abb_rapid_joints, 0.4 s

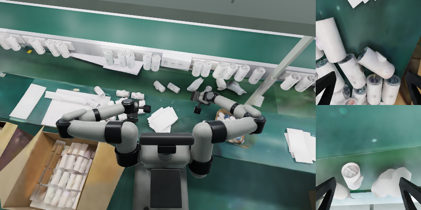R joints -55 64 -73 -103 -63 -16 -46, 455 -272 82, 40 -14 -91, 34 94 1, 88. L joints -54 73 -74 -141 -6 58 -57, 304 178 134, 0 -1 -100, -100 0 0, 89. Camera -184 31 1177, 48 0 -88, 0 -100 0
T_ROB_R: MoveAbsJ [-54.6,64.1,-72.8,-103.0,-63.2,-15.6,-45.7], vmax, fine, tool0;
T_ROB_R: g_MoveTo 87.7;
T_ROB_L: MoveAbsJ [-54.4,72.9,-74.5,-141.3,-5.5,58.0,-57.3], vmax, fine, tool0;
T_ROB_L: g_MoveTo 89.3;

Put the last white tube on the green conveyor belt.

T_ROB_R: MoveAbsJ [-54.7,64.3,-73.0,-103.1,-62.8,-15.4,-46.5], vmax, fine, tool0;
T_ROB_R: g_MoveTo 89.3;
